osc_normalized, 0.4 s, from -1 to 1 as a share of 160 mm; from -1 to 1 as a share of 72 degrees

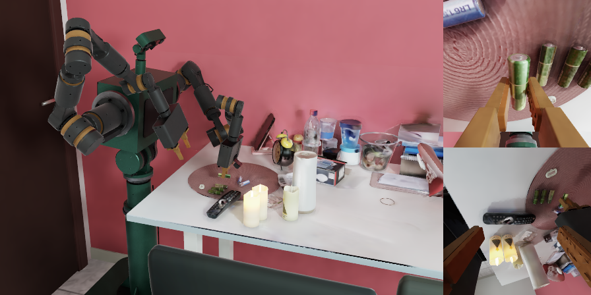R 275 -197 212, 29 28 -92, -4 96 29, 60. L 348 13 50, -21 0 -98, 0 -100 0, 13. Camera 954 -1676 814, -32 88 -34, 94 34 0

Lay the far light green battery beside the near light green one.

[0.000, 0.000, 0.000, 0.000, 0.000, 0.000, -0.67, -0.031, -0.005, -0.098, 0.001, 0.002, 0.000, 1.00]
